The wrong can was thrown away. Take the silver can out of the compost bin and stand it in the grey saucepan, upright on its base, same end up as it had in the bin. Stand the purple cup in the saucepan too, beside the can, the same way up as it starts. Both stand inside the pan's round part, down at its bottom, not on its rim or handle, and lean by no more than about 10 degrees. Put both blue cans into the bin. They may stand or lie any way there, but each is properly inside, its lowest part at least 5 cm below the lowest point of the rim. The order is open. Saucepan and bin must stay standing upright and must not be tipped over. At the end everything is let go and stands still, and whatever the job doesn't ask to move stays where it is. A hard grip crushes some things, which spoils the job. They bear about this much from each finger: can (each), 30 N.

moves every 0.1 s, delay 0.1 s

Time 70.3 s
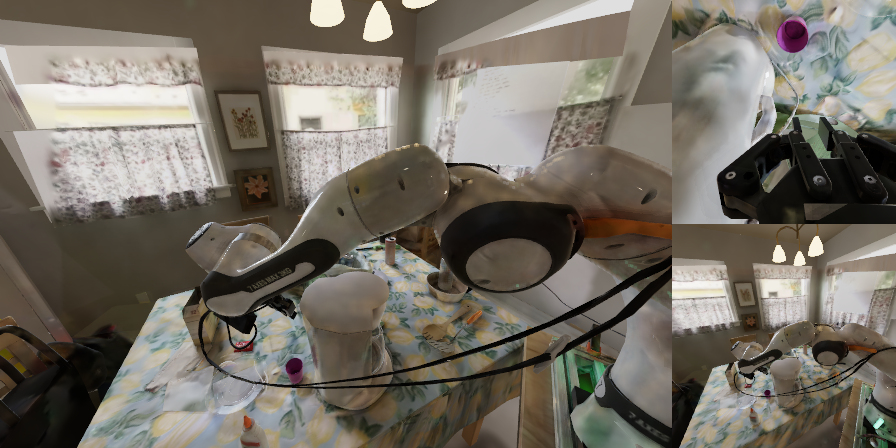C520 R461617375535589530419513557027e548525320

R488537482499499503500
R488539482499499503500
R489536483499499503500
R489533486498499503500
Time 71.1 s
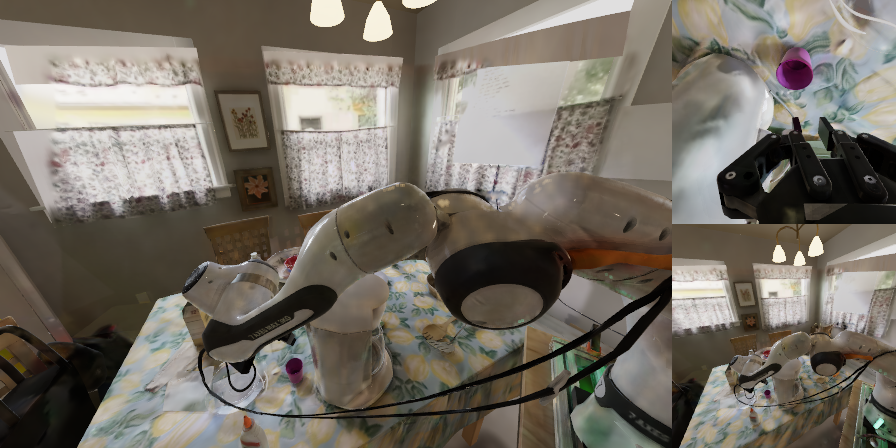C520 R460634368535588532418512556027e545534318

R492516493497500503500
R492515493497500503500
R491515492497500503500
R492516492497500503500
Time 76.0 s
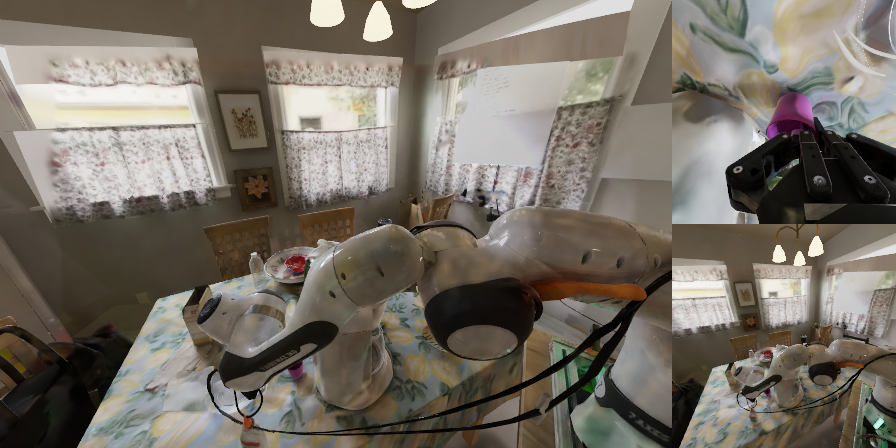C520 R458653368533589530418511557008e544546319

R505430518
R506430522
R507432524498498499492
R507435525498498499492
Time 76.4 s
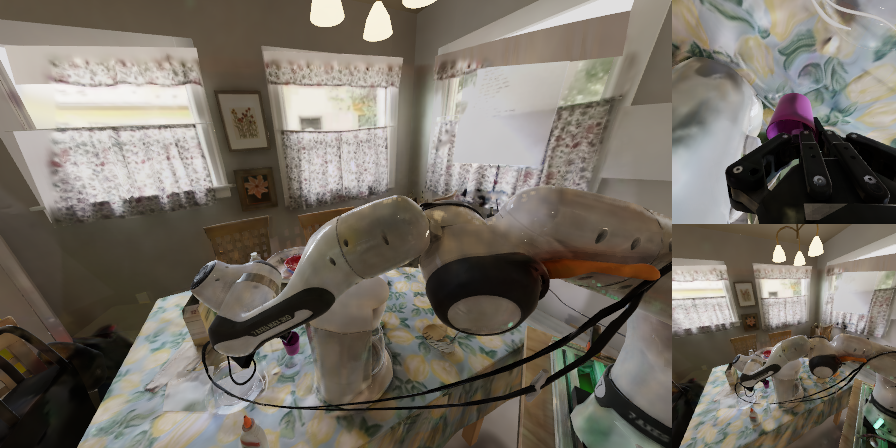C520 R457635374533589530419510558008e545538321

R506436525498497499492
R506441522499497499492
R505446520499497499492
R504462512499498498492
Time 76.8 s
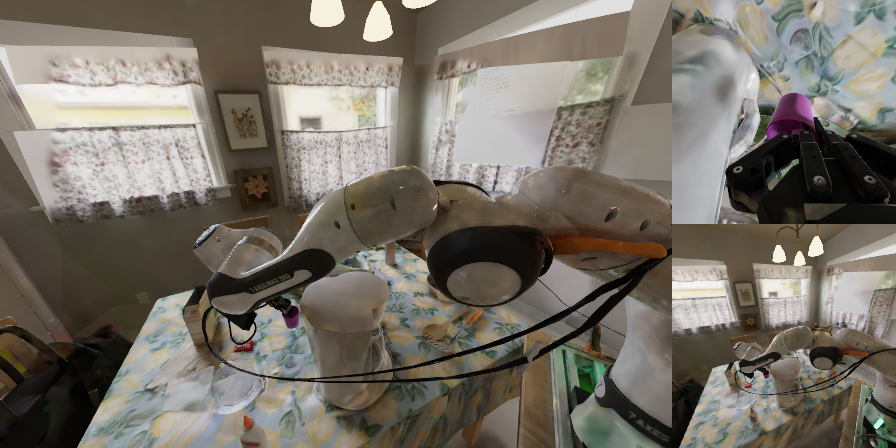C520 R458618382532590530419509558008e547531324

R503477505499498498492
R502489501499497498492
R501495499499497498492
R501496499499497498492
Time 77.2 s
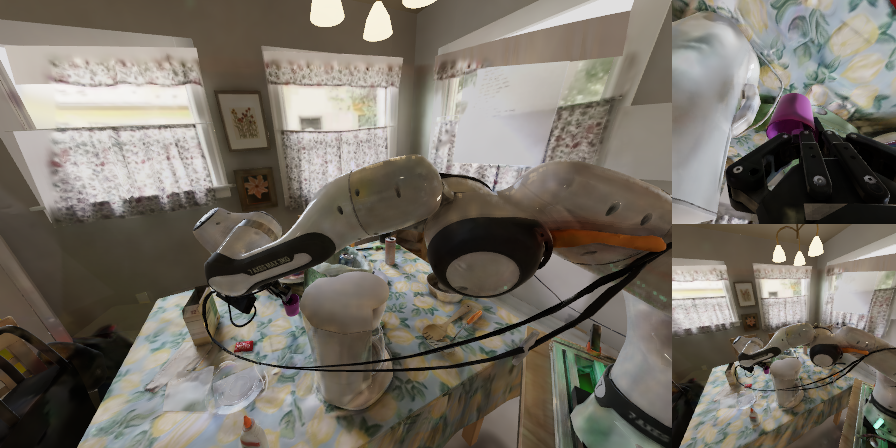C520 R458612385532590530420510559008e547530325

R501496499499497499492
R500496499
R500497499
R500497499
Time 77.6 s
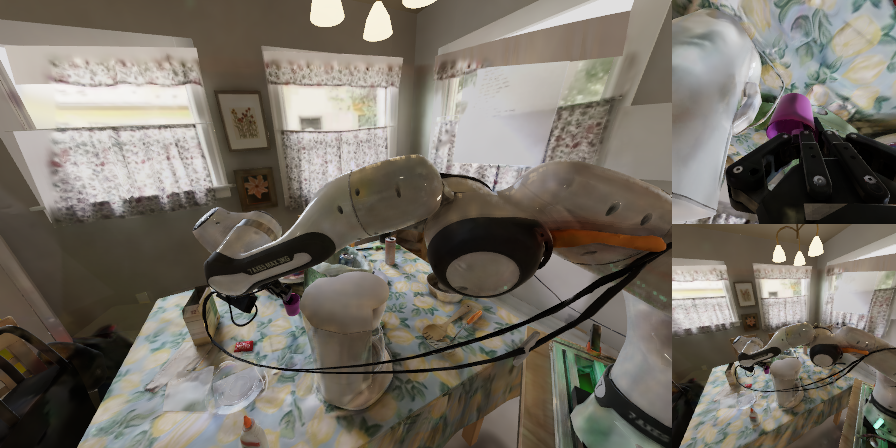C520 R459611385533590529419511557008e547530325

R500497499
R500497499
R500497499
R501498499
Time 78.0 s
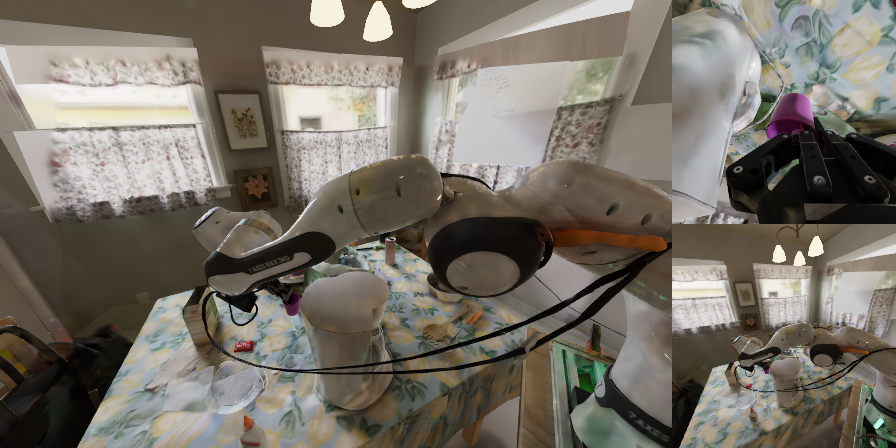C520 R458611385533590529418511557008e548529325

hold
hold
R502501500
R502501500
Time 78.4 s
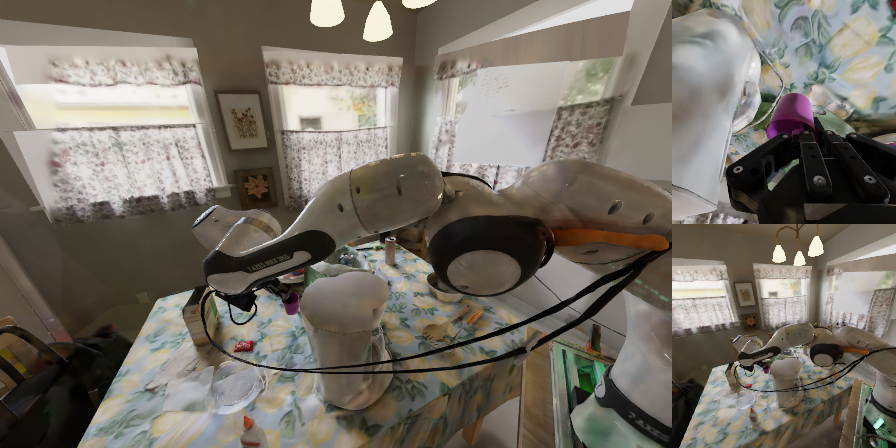C520 R458610384532590529418511556008e548529325

hold
hold
hold
hold
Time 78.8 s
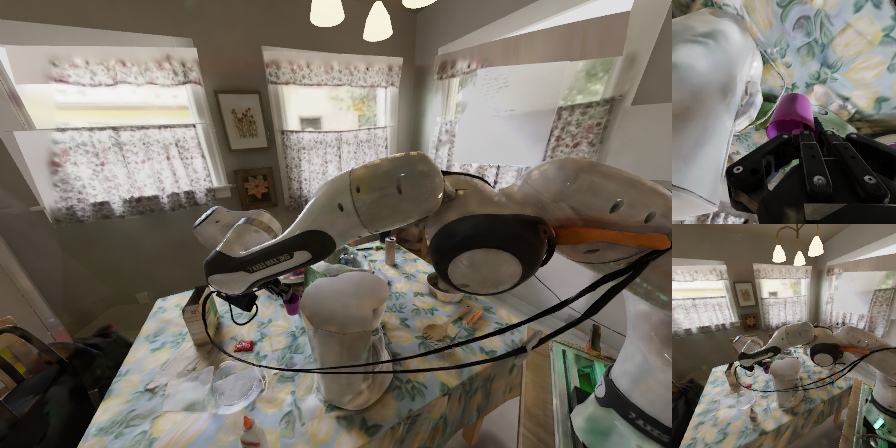C520 R459611384533590529418512557008e548529325

hold
hold
hold
R508488510
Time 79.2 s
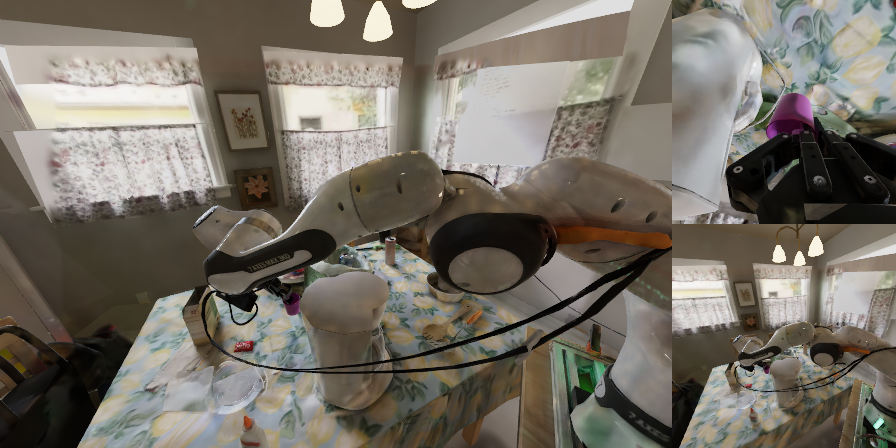C520 R459611384533590529418511556008e548528325

R517474519
R529459530
R538449536
R548447539
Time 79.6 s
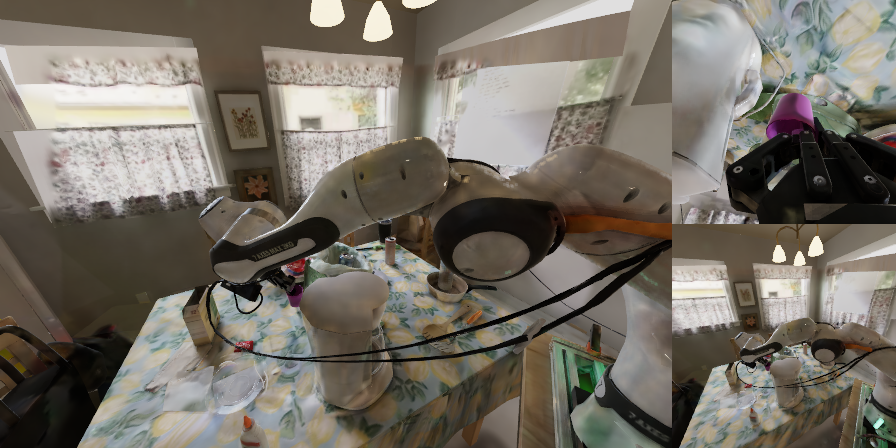C520 R462604390532590530419510557008e550522325

R554450539
R553462532
R551472526
R547479521500499499493
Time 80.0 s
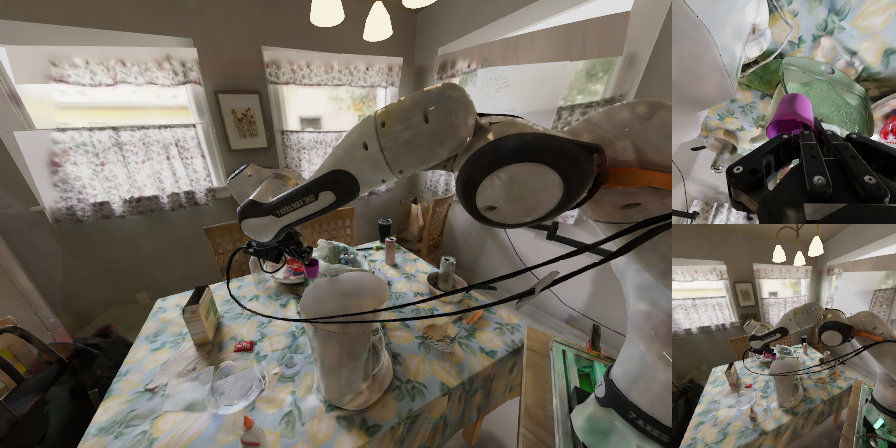C520 R476589402532590529419510558008e558507327

R534487513
R534490513
R536491515
R541491519
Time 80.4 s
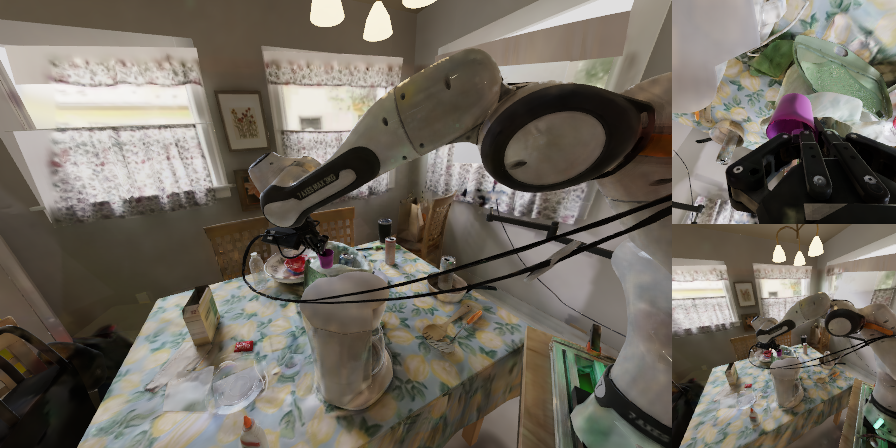C520 R487585407533590529420511559008e565498327

R533492516500499500493
R536494516
R538496515
R543498517501499500493
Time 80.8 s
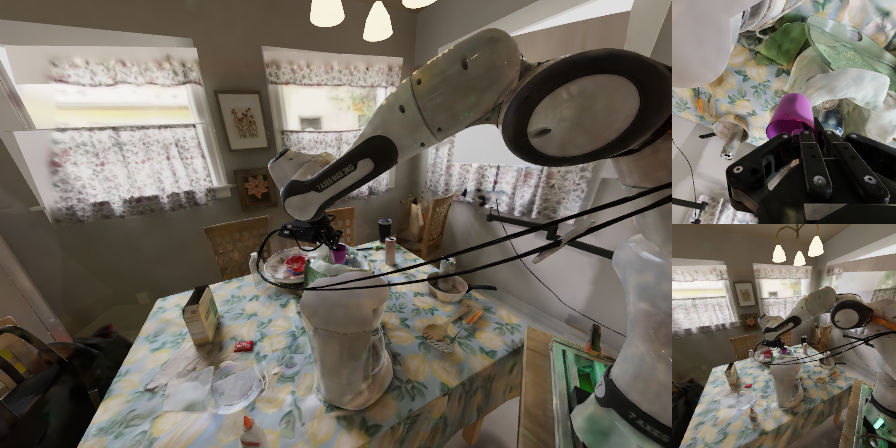C520 R498584411533590528420511559008e571492327

R534498514
R535500513
R536503512
R541505514501499500493
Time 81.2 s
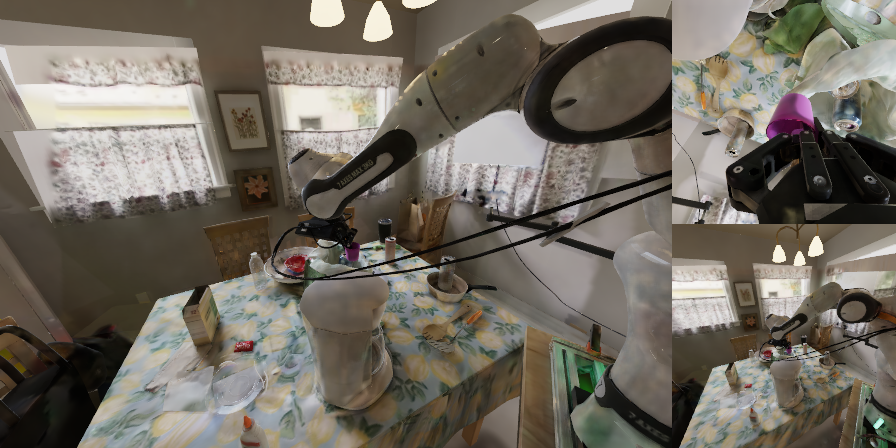C520 R509585415534590528421511560008e577487327

R533503512
R534504512
R535506512
R540508513501499500493
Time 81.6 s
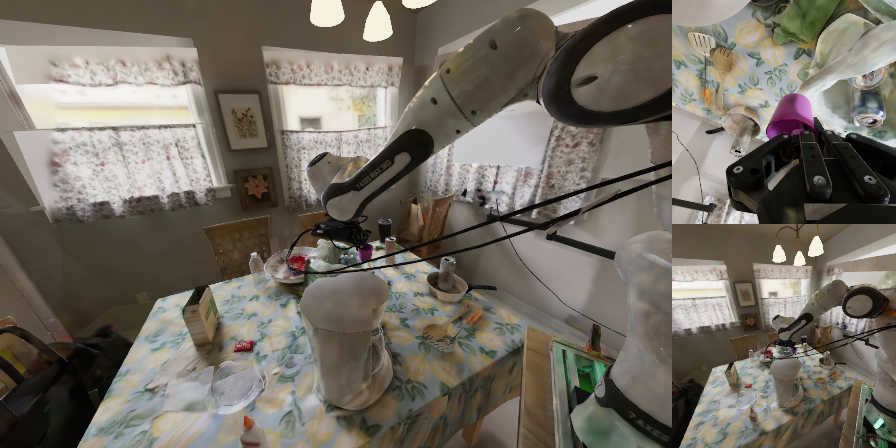C520 R520588417534590527421511561008e583483327

R532506511
R533506512
R534506513
R538508515
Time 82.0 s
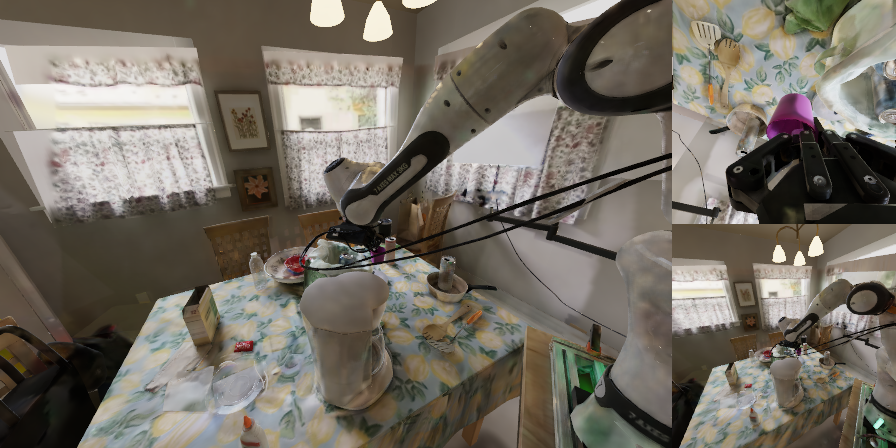C520 R531592419534590526422512562008e587481327

R531505513502499500493
R532505514
R534506514
R538508516
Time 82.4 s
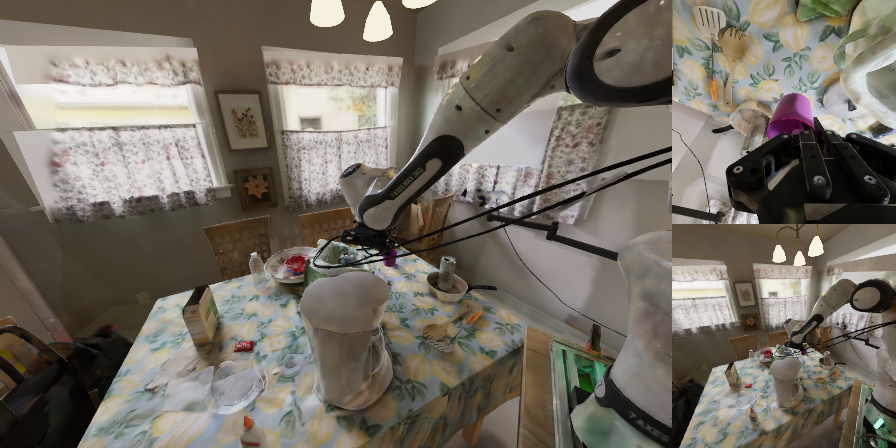C520 R542597421535590526422512562008e591479328

R530505515
R532505515
R533505516502499501493
R538508517
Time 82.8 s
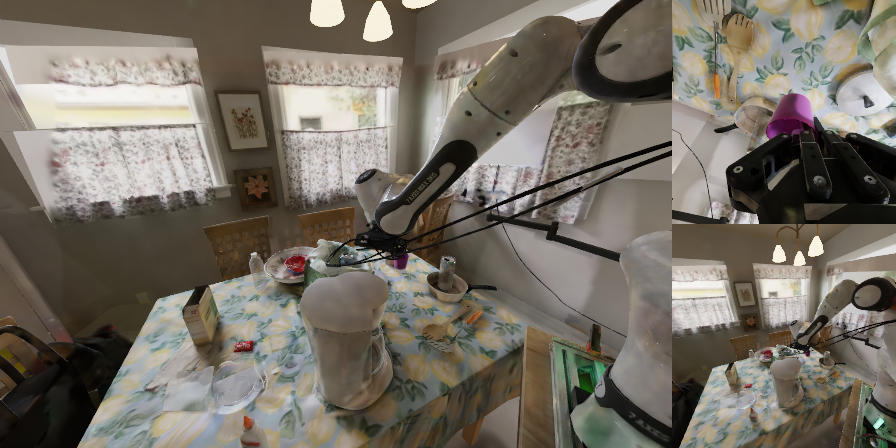C520 R552601423535590526423512563008e594478329

R531504516
R532505516
R533506517
R538508518
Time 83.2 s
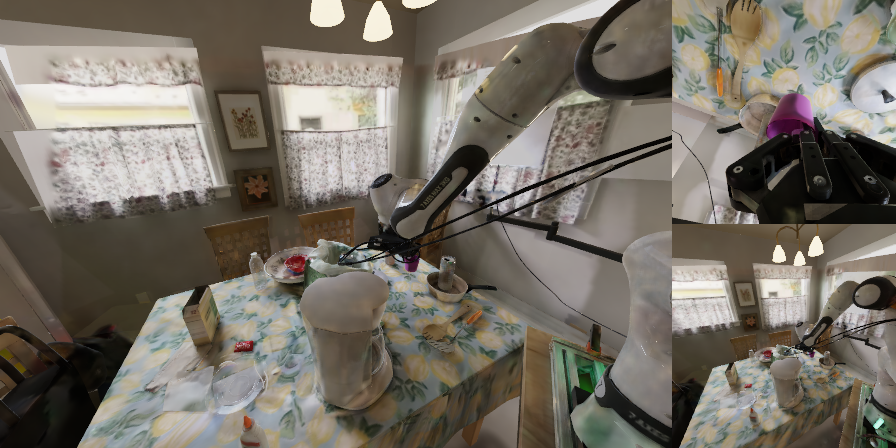C520 R563606425534590526423511563008e597477330

R530505517
R532506518
R533507519
R538510520
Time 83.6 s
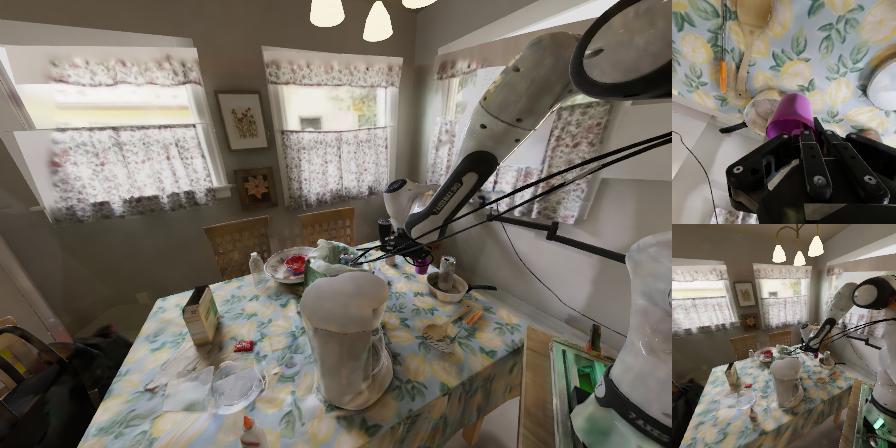C520 R573610427534591526423511563008e599477331

R531507519
R533509520
R534511522502499498493
R539515524502499498493
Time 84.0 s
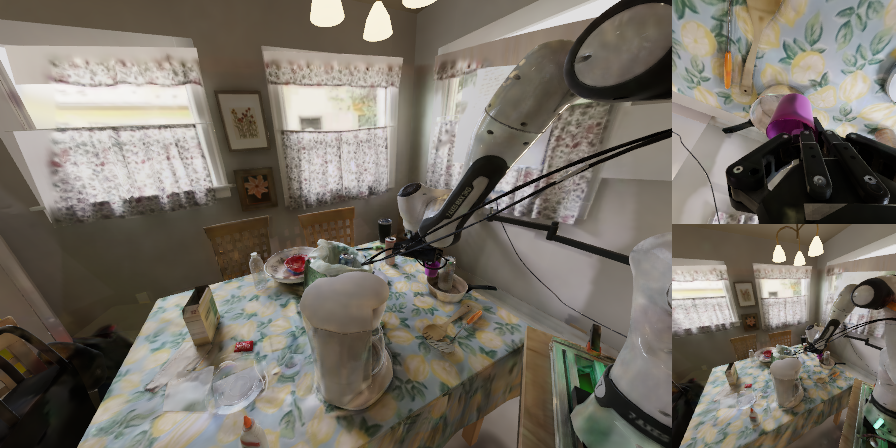C520 R583614428533591526423510563008e601477333

R532512524502498498493
R533514524502498498493
R534515525502498497493
R535516525502498497493
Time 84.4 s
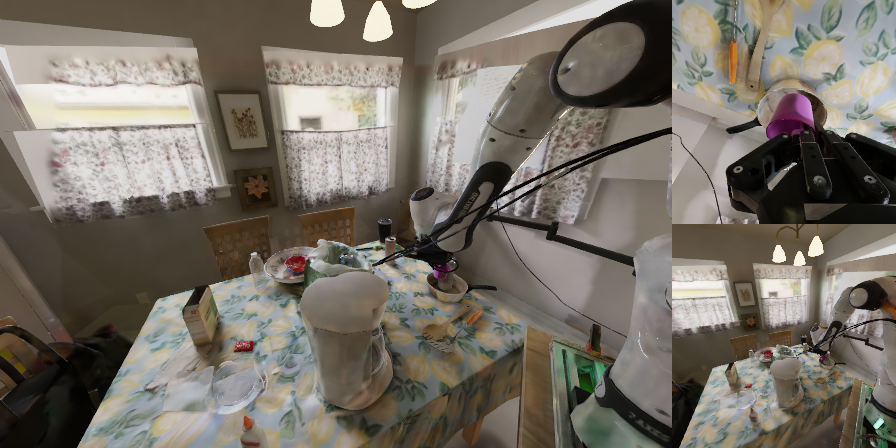C520 R593619430532591525424509564008e601478336

R533515524502497497493
R528515523502497497493
R522514522502497497493
R517512521502497497493
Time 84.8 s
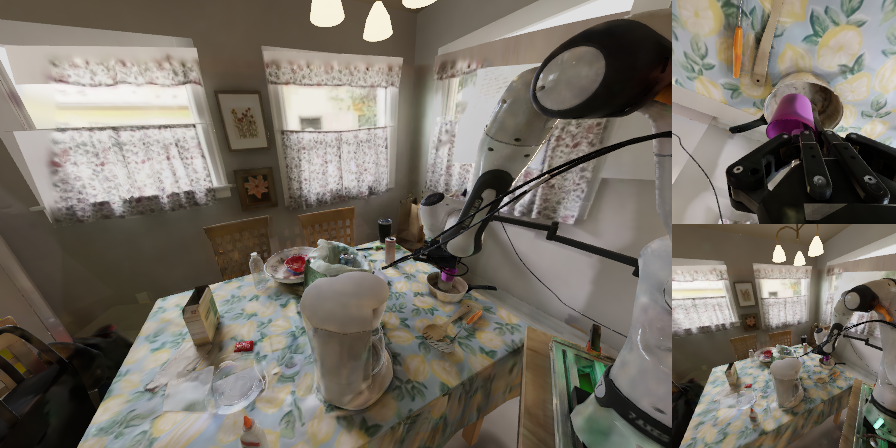C520 R602624432533591525424509564008e600480339

R514510521502497497493
R512508520502498497493
R512507520502498497493
R512506521502498497493
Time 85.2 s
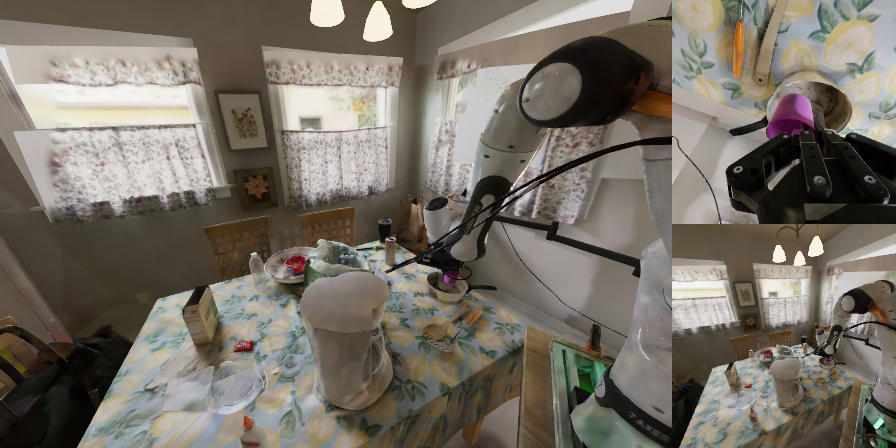C520 R605628432533591525424510564008e598482342

R512506521502498497493
R511506521502497497493
R509503521502497497493
R507501521502497497493
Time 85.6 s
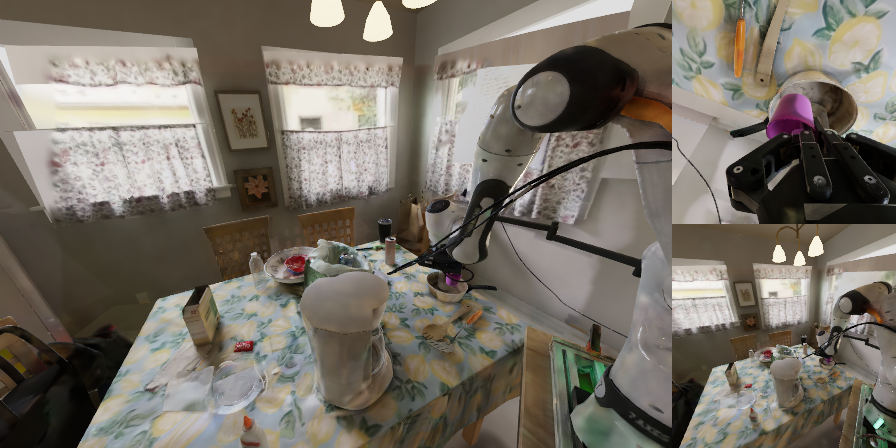C520 R607630432533591525424510564008e597483343

R506499521502497497493
R505498521502497498493
R506498521502497498493
R505499518502498498493
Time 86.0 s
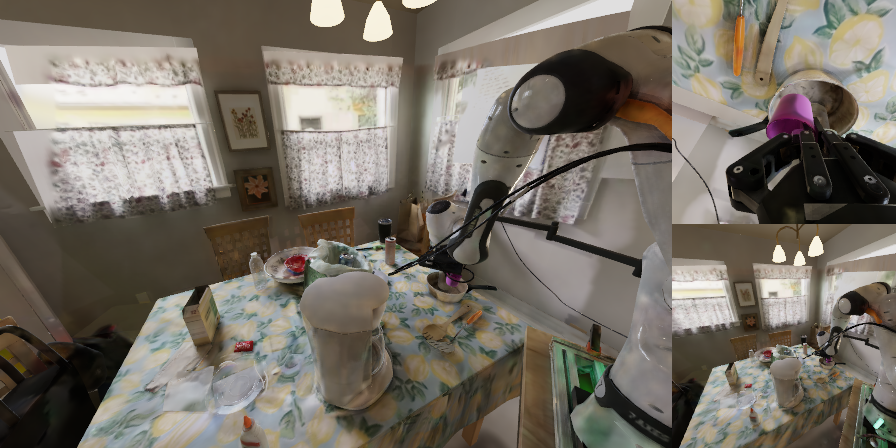C520 R607630433533591526423510563008e597484344

R503500513
R500502507
R498502502
R497501499
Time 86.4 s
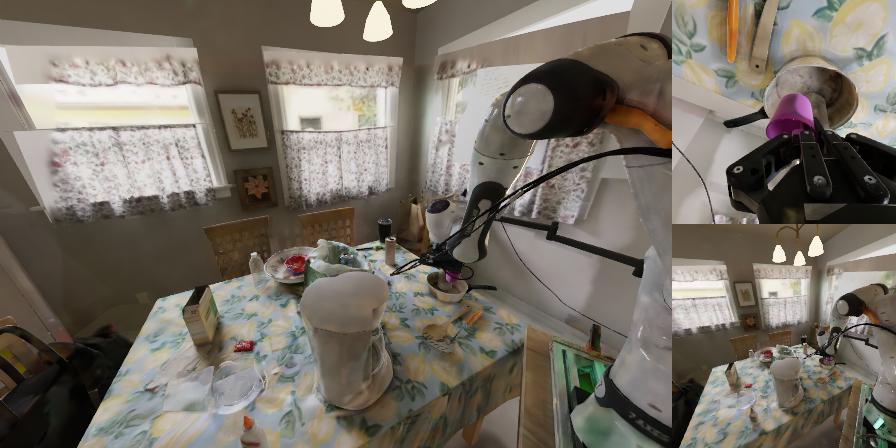C520 R609630438534590528422510562008e596485346

R497500498
R498499498
R499499498
R499499498
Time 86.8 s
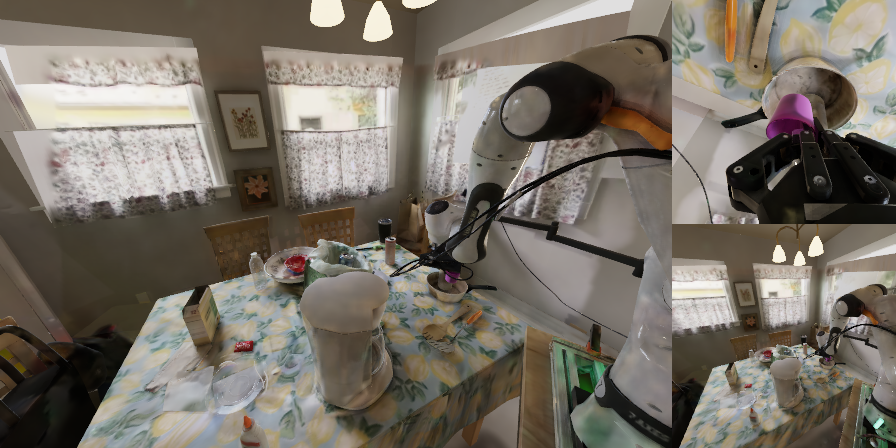C520 R608630438534590528422510562008e595486346

R499499498
R499499498
R500499498
R500499498
R500499498
R500499498
R500499498
R500499498
R500499498
R500499498
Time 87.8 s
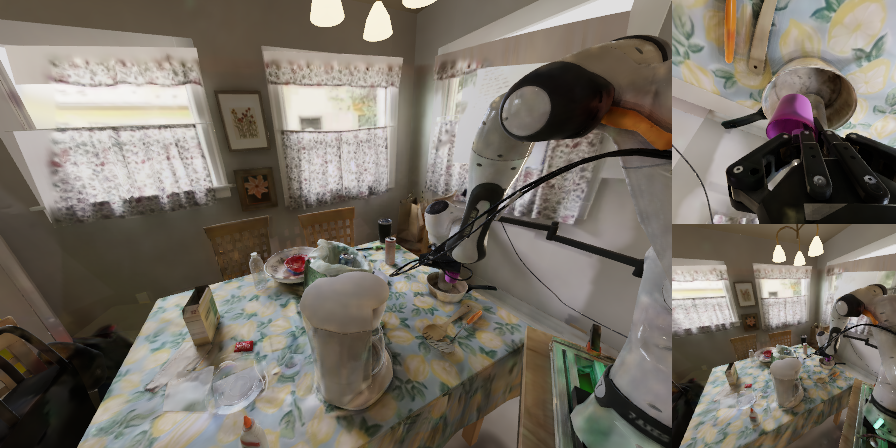C520 R608630438534590528422510562008e596486346

R500499498
R500499498
hold
hold
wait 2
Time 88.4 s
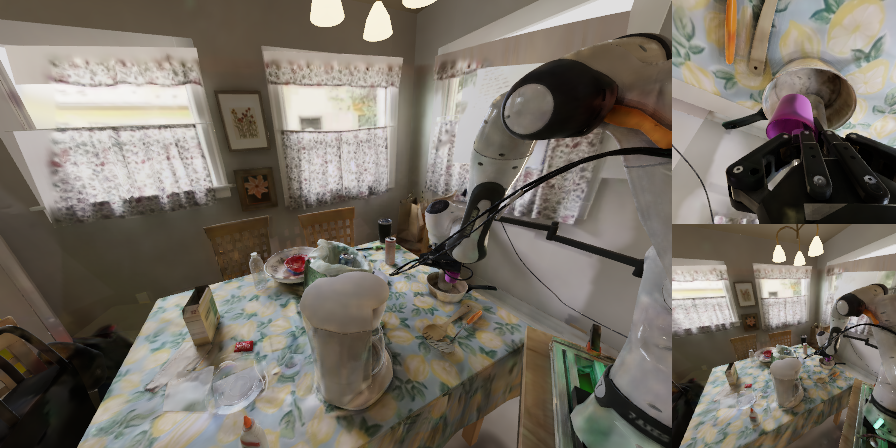C520 R608630437534590528423509563008e596485346

hold
R500511507
R499521513500499501493
R501535518
R503547523
R503554522
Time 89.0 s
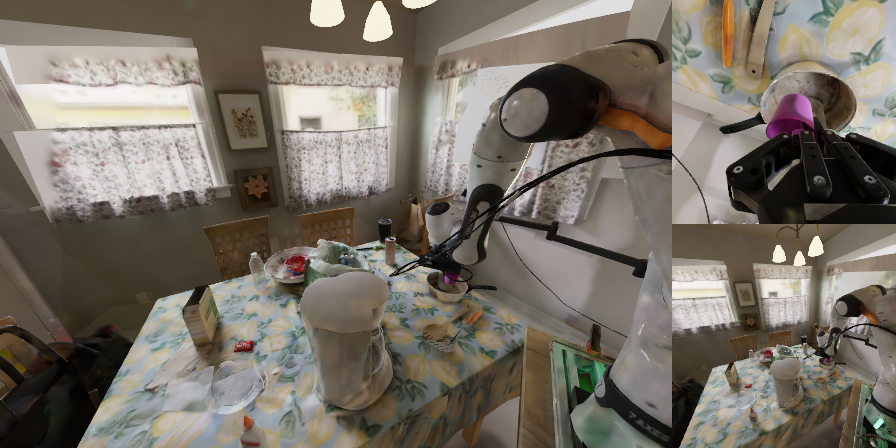C520 R608633438532591528423508563008e595487349

R502557520
R500553518
R499547516
R499539515
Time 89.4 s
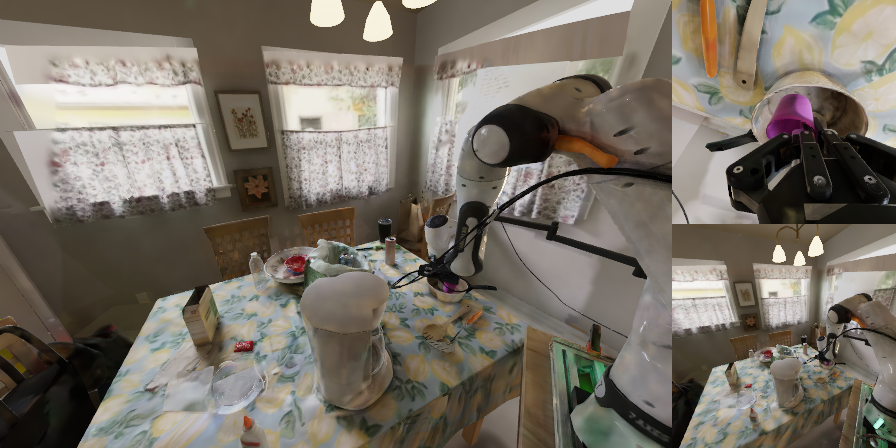C520 R609646440532591527422509562008e590496356

R500533513
R502524511502501499493
R503518510501501498493
R502513509
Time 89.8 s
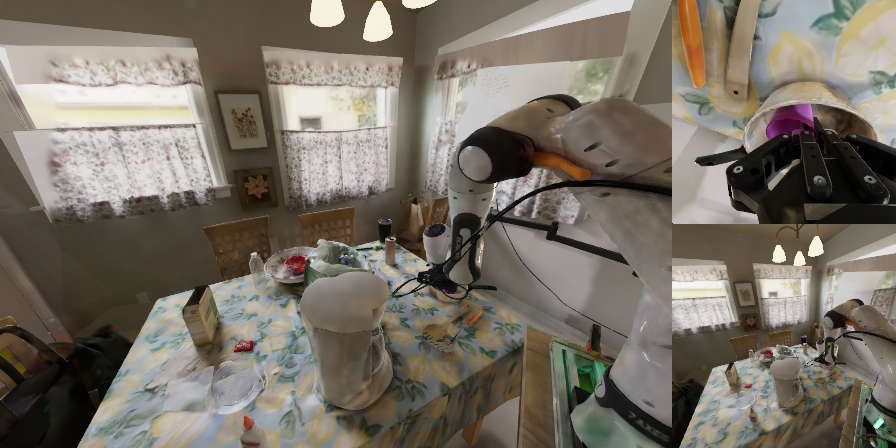C520 R609653441533591527422510562007e587503360

R501510509
R501508508
R501508508
R501508508501501499514
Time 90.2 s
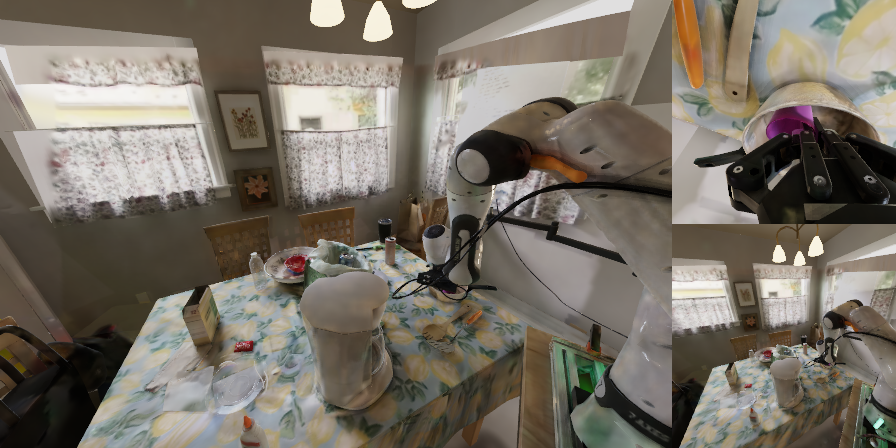C520 R610654441533590527422510562007e586504361

R501508507501500499511
R500506505501500499511
R499504503
R499501501
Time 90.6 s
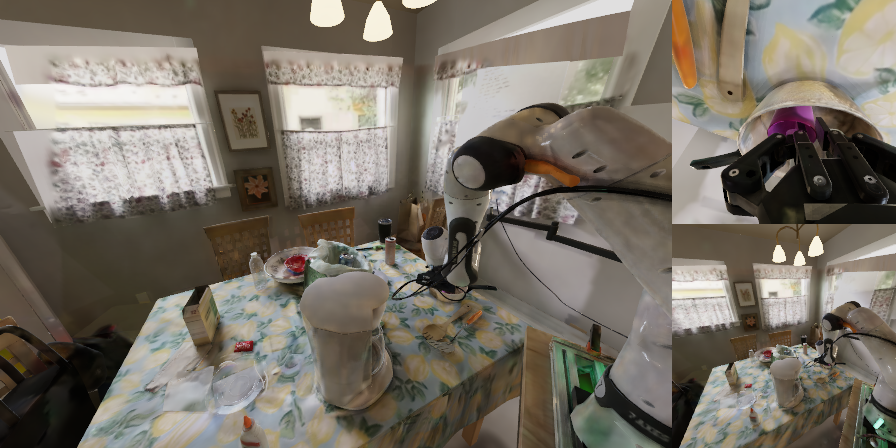C520 R610656443535590527423511563018e585506362

R498499500
R498498499
R499497499
R501497499
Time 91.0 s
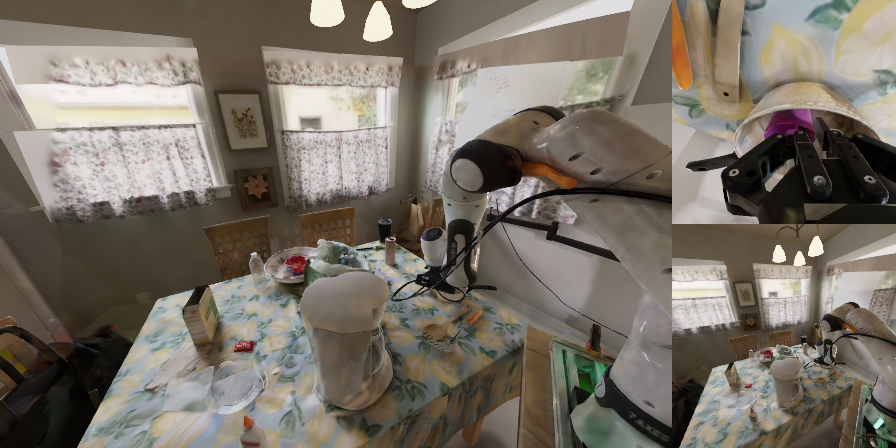C520 R610656443534590527423510563018e584507362

R502497499
R502498499
R503488498
R504479496499501499500
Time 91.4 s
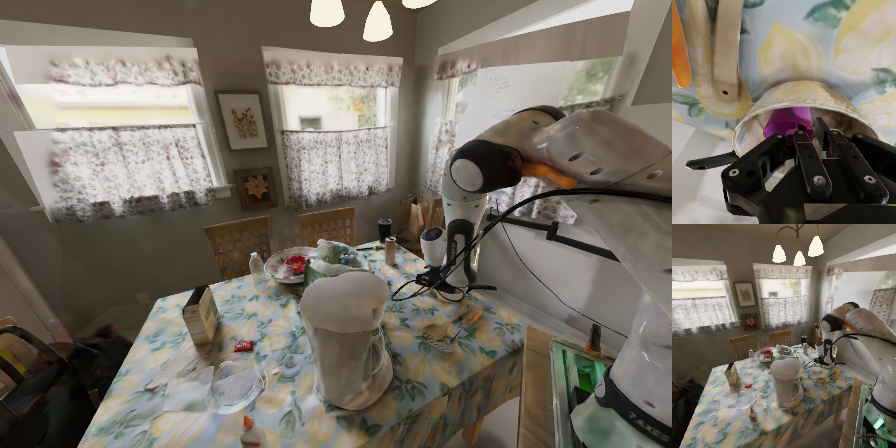C520 R610656444535590528423510563018e584506362

R502463494
R500449491
R498434485
R497424480497499500500
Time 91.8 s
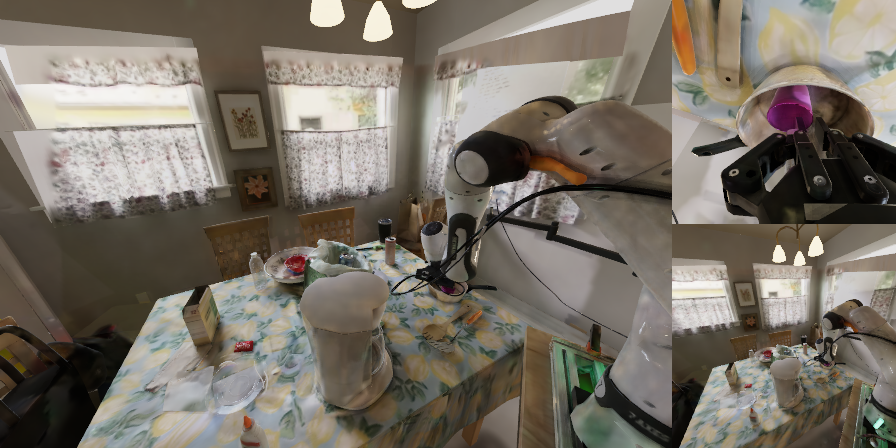C520 R610648445535589529424509564018e586502358

R497419475497498500500
R498418472496498501500
R499425471496497501540
R500432472497497501540
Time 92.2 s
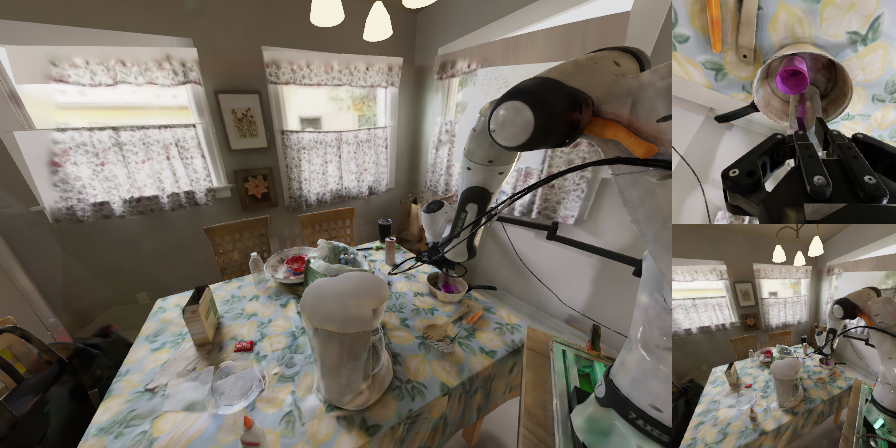C520 R608628443536589529424509565019e594487347

R502453477497497500540
R503471482497497500540
R504485486497497499540
R505493490498497498540
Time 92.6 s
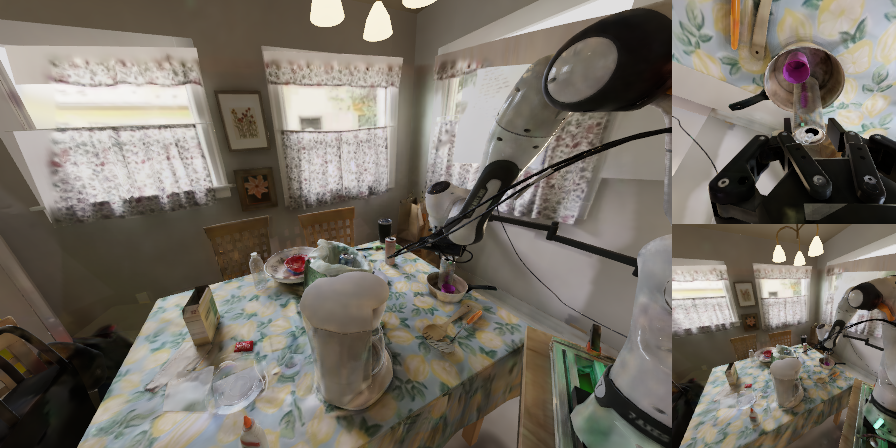C520 R607615439533590528424508565050e604478337

R505495493498497498534
R505494495498497498525
R504493496499498498517
R502494498499498499508
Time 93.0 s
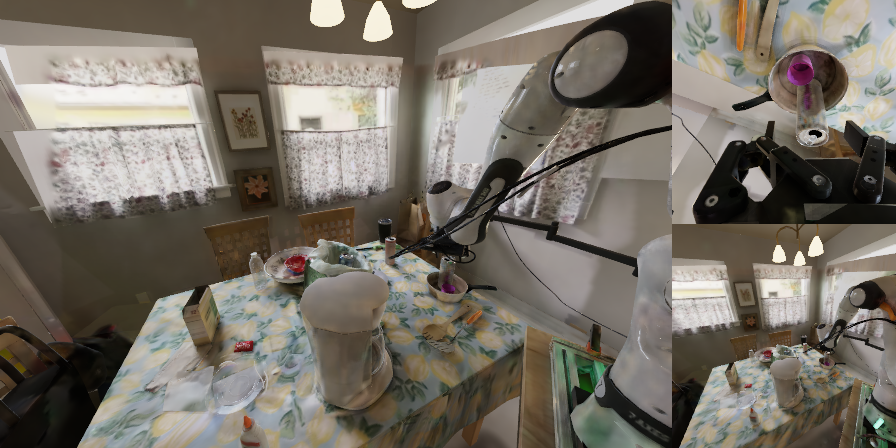C520 R608614437534590528423510563084e605477337

R501496499
R500498499
hold
hold
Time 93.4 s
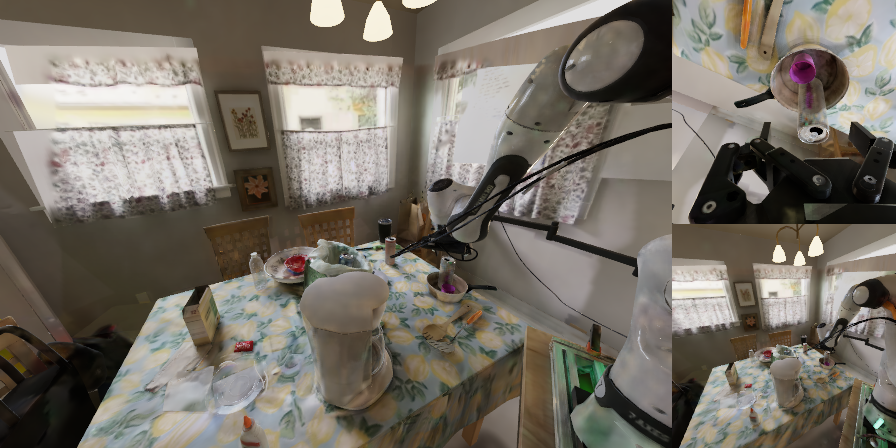C520 R608613437534590528422510562088e607476335

hold
hold
hold
hold
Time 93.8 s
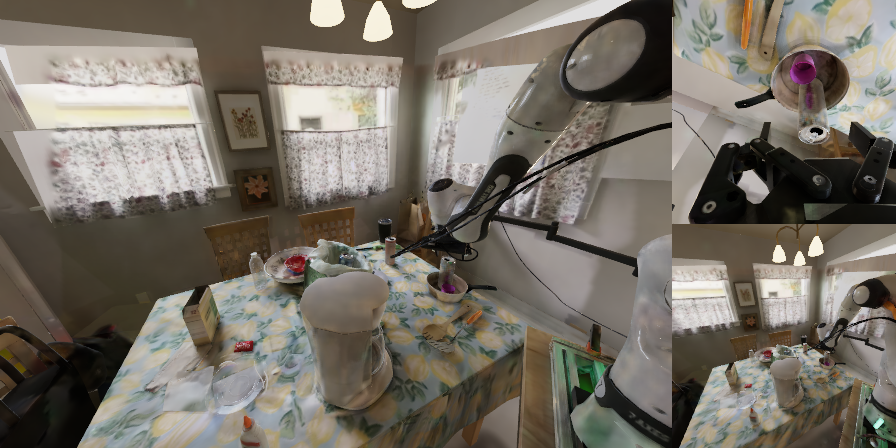C520 R609613437534590527422510562088e607476335

hold
hold
hold
hold
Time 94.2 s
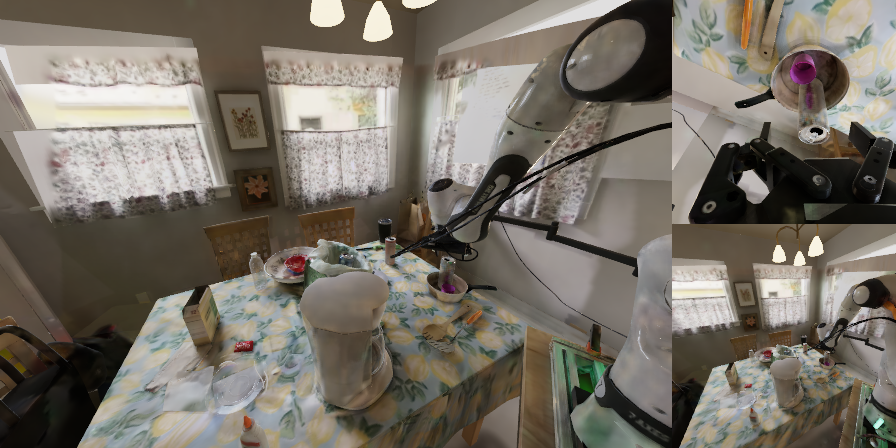C520 R609613437534590527422510562088e607476335

hold
hold
hold
hold
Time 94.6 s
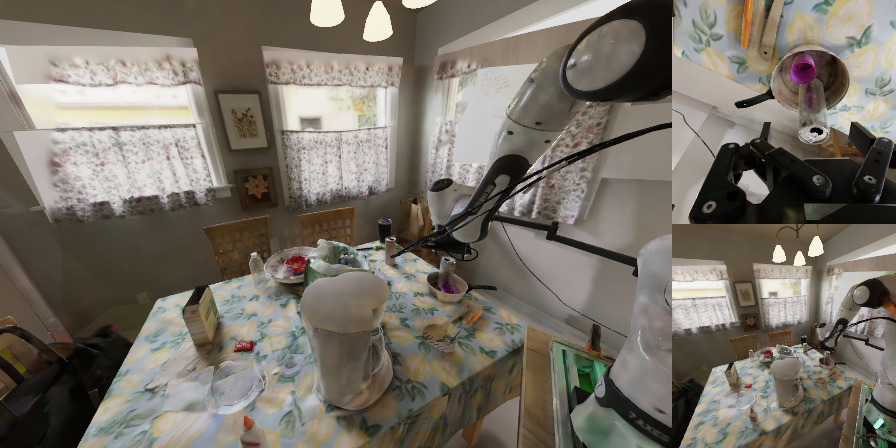C520 R609613437534590527422510562088e607476335

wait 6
R499500502
R499500502
done
